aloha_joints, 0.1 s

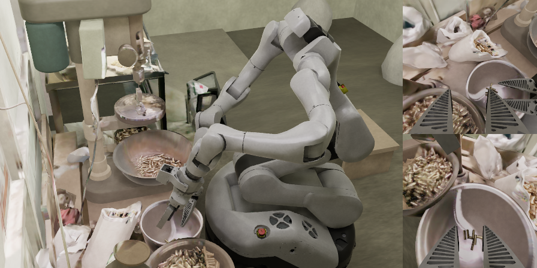R joints -17 -2 -61 -84 42 -59 -18, 488 250 137, 39 49 -78, 78 -62 1, 54. L joints 2 86 52 -110 -82 62 -4, 529 365 272, 39 -18 -90, -42 -91 -1, 78. Camera 532 1568 1433, -9 -82 -56, -99 11 0
[0.036, 1.494, 0.905, -1.914, -1.430, 1.083, -0.071, 0.65, -0.304, -0.028, -1.059, -1.470, 0.741, -1.032, -0.309, 0.45]

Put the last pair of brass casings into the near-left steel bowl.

[0.036, 1.494, 0.905, -1.914, -1.430, 1.083, -0.071, 0.67, -0.406, -0.164, -0.966, -1.806, 0.815, -1.163, -0.404, 0.59]
